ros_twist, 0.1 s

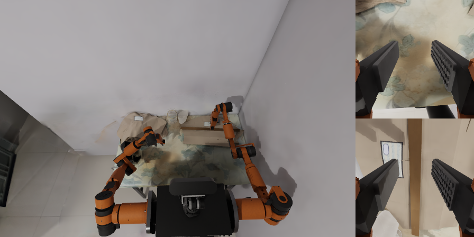R 655 -227 129, 20 -2 -98, -97 10 -20, 41. L 480 189 178, 19 -8 -98, -1 -100 8, 41. Camera -93 35 1338, 57 1 -82, -3 -100 -3

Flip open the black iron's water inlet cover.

right_twist: {linear: {x: -0.123, y: -0.091, z: 0.040}, angular: {x: -0.08, y: 0.19, z: 0.41}}
right_gripper: {position: 0.042}
left_twist: {linear: {x: 0.000, y: 0.024, z: 0.006}, angular: {x: 0.73, y: -0.10, z: -0.01}}
left_gripper: {position: 0.043}
